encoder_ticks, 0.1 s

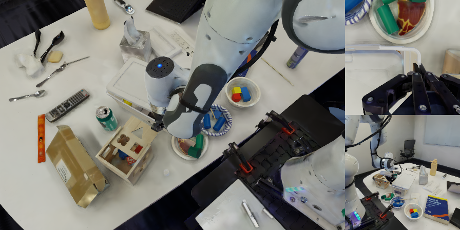R joints 19 33 3 -135 -12 168 13, 441 201 116, 0 0 -100, -34 94 0, 4. Camera 151 400 896, 35 -28 -89, -63 -78 0
2263,2427,2087,507,1912,3962,2192,4

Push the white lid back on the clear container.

2264,2427,2087,509,1914,3960,2197,14
